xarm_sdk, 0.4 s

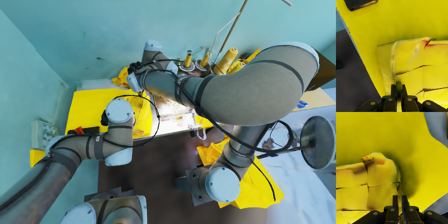R 554 10 117, -10 30 -95, 85 -47 -24, 9. L 351 92 117, 27 7 -96, 87 -44 21, 9. Camera 69 4 740, 46 -19 -86, -22 -97 10
right.set_servo_cartesian([554.1, 9.7, 117.3, -165.6, -11.8, 57.7])
right.set_gripper_position(86)
left.set_servo_cartesian([351.0, 92.0, 116.7, 167.6, -10.2, 65.4])
left.set_gripper_position(87)

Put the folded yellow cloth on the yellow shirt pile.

right.set_servo_cartesian([556.1, 7.9, 104.1, -165.4, -11.6, 57.7])
right.set_gripper_position(4)
left.set_servo_cartesian([347.6, 93.5, 106.5, 167.8, -10.0, 65.5])
left.set_gripper_position(0)
